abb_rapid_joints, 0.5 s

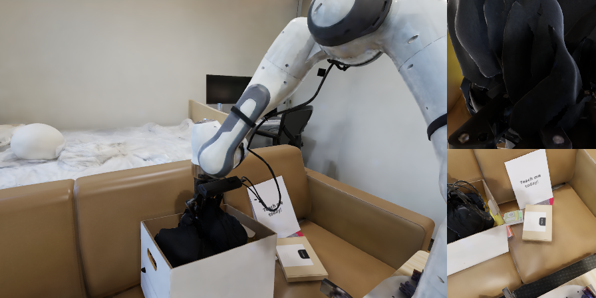R joints -5 37 20 -116 -23 150 28, 574 152 302, 2 -1 -100, -6 100 -1, 36. Camera -10 466 747, 81 -53 -27, -54 -84 3
MoveAbsJ [-4.9,36.8,19.6,-116.1,-22.5,149.9,28.4], vmax, fine, tool0;
g_MoveTo 36.3;

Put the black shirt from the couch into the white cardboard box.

MoveAbsJ [-4.8,36.9,19.6,-115.9,-22.6,151.1,28.6], vmax, fine, tool0;
g_MoveTo 88.4;
